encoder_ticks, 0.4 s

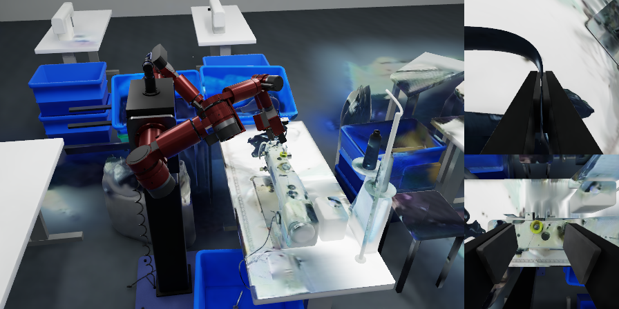R joints 24 97 143 39 -59 68 39, 518 -151 331, 40 0 -91, 0 -100 0, 49. L joints -134 -110 90 -71 -10 94 26, 578 231 80, 26 -47 -84, -67 -71 19, 1. Camera 116 -1555 1228, 11 82 -56, 99 -14 0
2325,3146,3676,2490,1374,2822,2491,49,522,796,3077,1245,1934,3123,2338,1

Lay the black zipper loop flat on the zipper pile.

2325,3146,3676,2490,1374,2822,2491,48,567,792,3092,1178,1939,3147,2335,0
